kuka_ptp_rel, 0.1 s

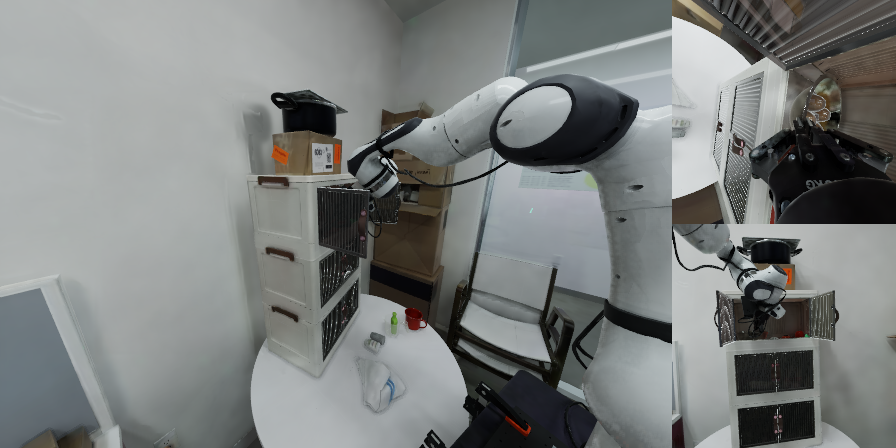R joints -18 19 16 -96 45 130 16, 737 69 612, 37 59 -72, 55 49 68, 10. Camera 71 404 831, 84 -48 -26, -50 -87 -2

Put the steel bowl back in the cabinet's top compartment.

PTP_REL {A1 0.15, A2 0.14, A3 -0.03, A4 -0.11, A5 -0.17, A6 0.40, A7 0.08}
GRIP(0.2)
